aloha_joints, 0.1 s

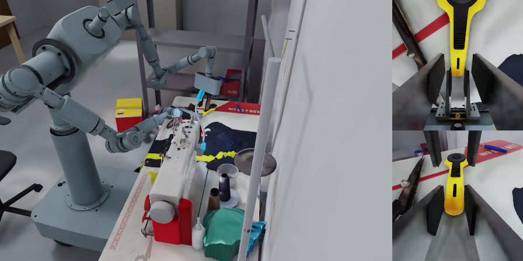R joints -8 110 12 -53 17 22 17, 394 342 21, 36 80 -48, 91 -41 0, 27. L joints -149 -79 103 -114 -31 124 -93, 415 385 56, -9 -19 -98, 91 -42 0, 37. Camera 737 -1015 955, -20 78 -60, 97 25 0
[-2.602, -1.382, 1.791, -1.983, -0.537, 2.165, -1.624, 0.42, -0.142, 1.928, 0.214, -0.921, 0.290, 0.378, 0.291, 0.30]

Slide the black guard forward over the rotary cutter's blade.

[-2.602, -1.382, 1.791, -1.983, -0.538, 2.165, -1.624, 0.35, -0.142, 1.928, 0.214, -0.921, 0.290, 0.378, 0.291, 0.24]
